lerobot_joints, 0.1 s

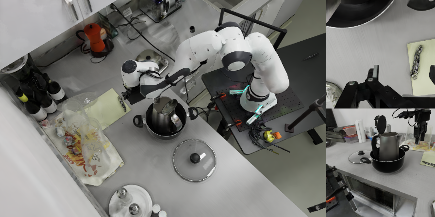R joints -12 35 -6 -92 -5 128 69, 660 -230 175, -3 -11 -99, 99 11 -4, 76. Camera 780 503 1447, -17 -42 -89, -93 37 0
{"j1.pos": -12.1, "j2.pos": 35.4, "j3.pos": -6.5, "j4.pos": -91.6, "j5.pos": -4.7, "j6.pos": 127.5, "j7.pos": 69.1, "grip.pos": 87}

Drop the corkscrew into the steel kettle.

{"j1.pos": -15.5, "j2.pos": 43.1, "j3.pos": -4.9, "j4.pos": -83.1, "j5.pos": -1.4, "j6.pos": 127.8, "j7.pos": 65.0, "grip.pos": 87}
